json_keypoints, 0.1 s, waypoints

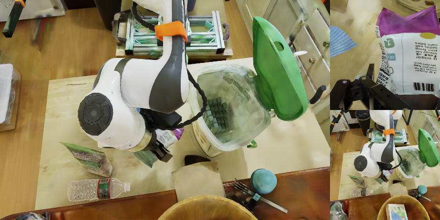R 655 -72 150, -17 27 -95, 73 68 6, 79. Camera 881 -47 822, -45 0 -89, 1 100 -1
{"arm": {"points": [674.9, -104.6, 263.5, 618.9, -106.2, 146.4, 691.0, -38.8, 152.8]}}

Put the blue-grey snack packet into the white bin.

{"arm": {"points": [643.8, -60.7, 331.9, 598.0, -71.8, 210.9, 640.4, 16.3, 227.3]}}
